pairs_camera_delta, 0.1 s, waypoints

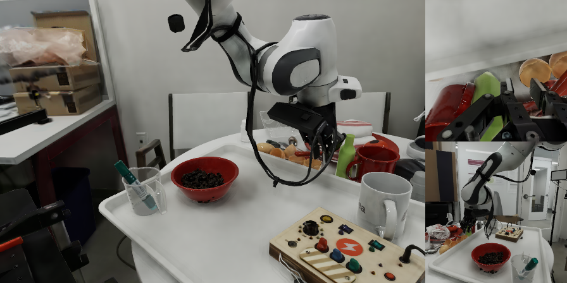R 276 38 744, 24 82 52, -52 -34 78, 24. Camera 403, -6 -92 -39

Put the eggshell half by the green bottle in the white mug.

position x=-1 y=+10 z=+7 rotation rx=-0.1 ry=+0.3 rz=+0.3 grip=+1
